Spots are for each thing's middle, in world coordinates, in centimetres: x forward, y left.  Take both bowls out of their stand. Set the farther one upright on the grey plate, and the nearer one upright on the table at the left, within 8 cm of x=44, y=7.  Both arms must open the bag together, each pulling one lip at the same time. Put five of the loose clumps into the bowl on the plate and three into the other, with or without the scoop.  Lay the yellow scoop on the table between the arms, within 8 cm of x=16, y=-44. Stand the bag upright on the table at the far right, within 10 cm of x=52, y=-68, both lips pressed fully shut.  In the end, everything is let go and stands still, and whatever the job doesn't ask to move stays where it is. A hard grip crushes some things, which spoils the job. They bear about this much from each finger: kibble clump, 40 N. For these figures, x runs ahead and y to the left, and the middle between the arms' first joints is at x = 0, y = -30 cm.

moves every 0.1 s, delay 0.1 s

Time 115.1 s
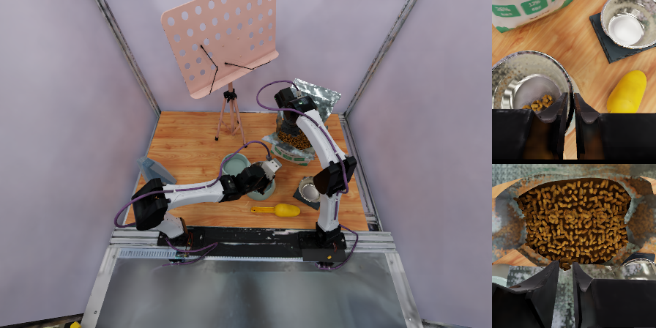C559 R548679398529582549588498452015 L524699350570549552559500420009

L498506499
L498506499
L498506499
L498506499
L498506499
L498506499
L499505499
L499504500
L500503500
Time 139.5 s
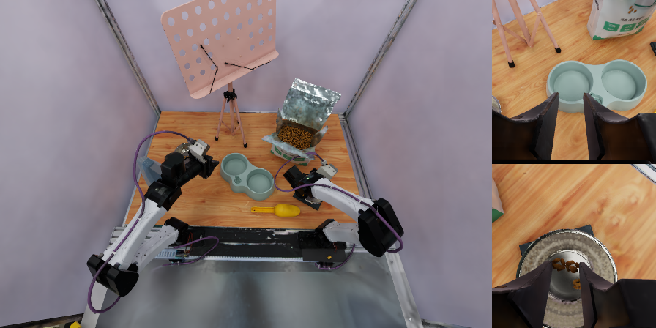C559 R579715351565556552563498423032 L467673361561525575578500437030

hold
hold
hold
hold
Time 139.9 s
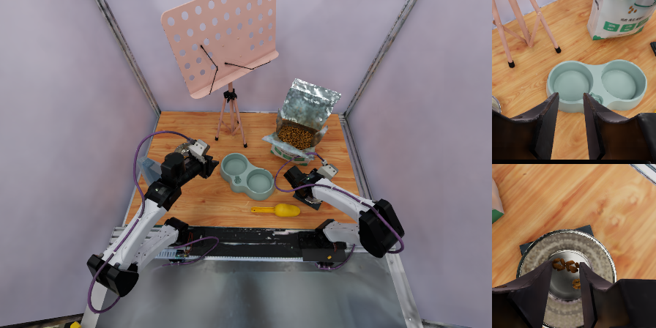C559 R579714351565556552563499423032 L467673361561525575578500437030

R499509500
R499517499
R499525498
R497528500
R495521503501500501514
R493512505502500502513
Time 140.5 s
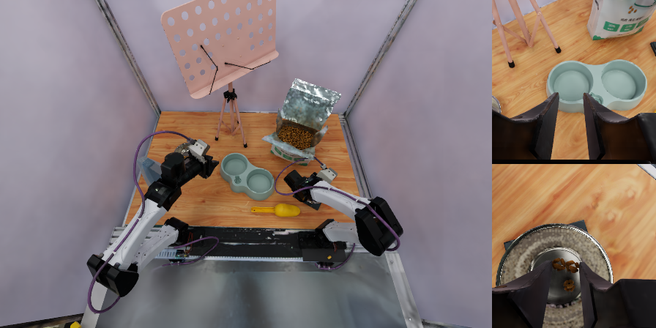C559 R580721349566556550563495422033 L467673361561525575578500437030

R493504507503500503510
R494502505502500502500
R495502504
R495502504
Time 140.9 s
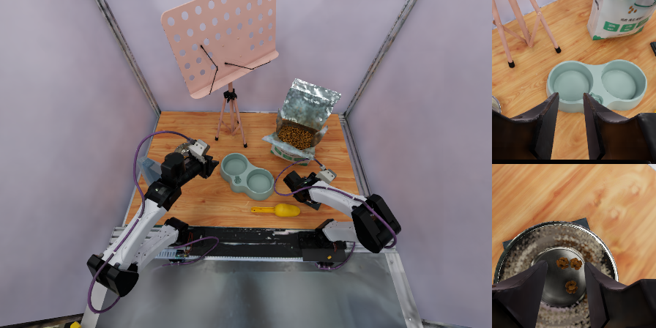C559 R580722349566556550562497422044 L467673361561525575578500437030

R496502503
R496501503
R497480501502498501500
R498460500502497501500
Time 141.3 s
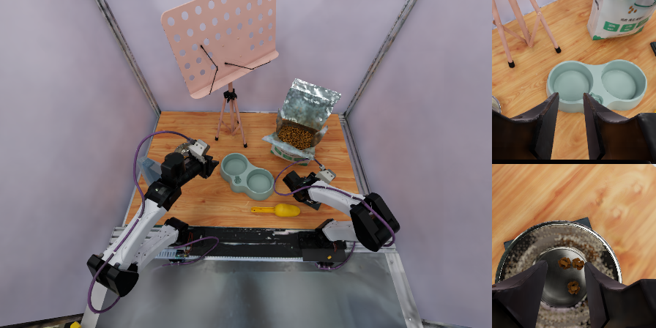C559 R580723350566556550562497422044 L467673361561525575578500437030

R502438497507492503500
R507425491510488503500
R516425483508486501506
R520427481504485498506
